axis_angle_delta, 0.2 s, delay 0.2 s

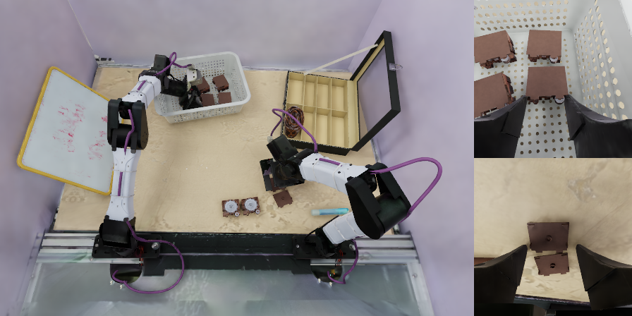R 213 -179 19, 32 6 -95, 23 -97 1, 76. L 551 108 36, 13 -88 -46, -99 -15 0, 57. Camera -186 12 975, 46 -4 -89, 0 -100 4

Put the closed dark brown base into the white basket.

right position: 0.6 0.6 0.0; rotation: 0.73 -0.68 0.00 1.7; gripper: 7.6
left position: 0.0 0.0 0.0; rotation: 0.24 -0.80 -0.55 0.1; gripper: 1.6
